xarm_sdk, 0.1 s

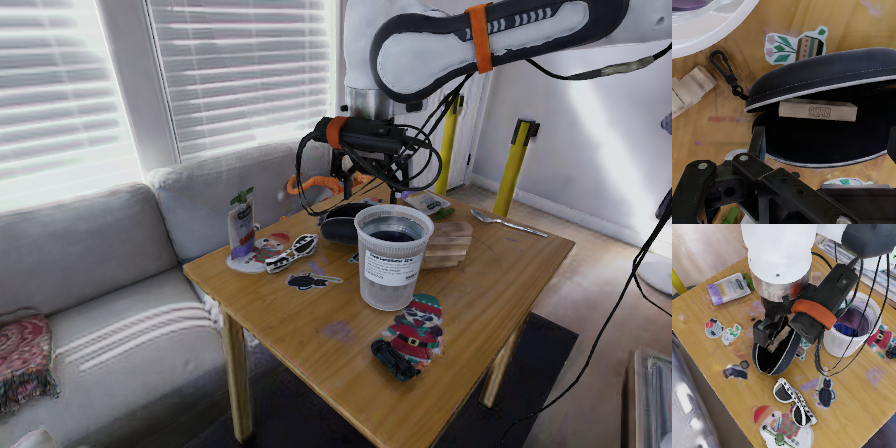R 628 46 95, -1 -4 -100, 99 13 -2, 88. Camera 331 598 418, 48 -71 -51, -82 -57 1
arm.set_servo_cartesian([628.4, 46.3, 95.1, -178.9, 2.2, 97.6])
arm.set_gripper_position(850)

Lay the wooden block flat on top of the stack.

arm.set_servo_cartesian([630.0, 41.5, 98.4, -179.9, 3.3, 97.0])
arm.set_gripper_position(849)
